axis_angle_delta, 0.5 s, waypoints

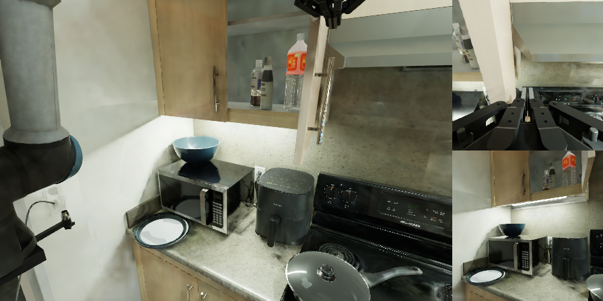R 465 -532 900, 91 0 -40, 0 -100 -1, 1. Camera -77 -604 788, 82 48 -30, 51 -86 0

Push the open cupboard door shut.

position: -0.4 7.2 0.0; rotation: -0.22 0.00 -0.98 0.7; gripper: 0.0
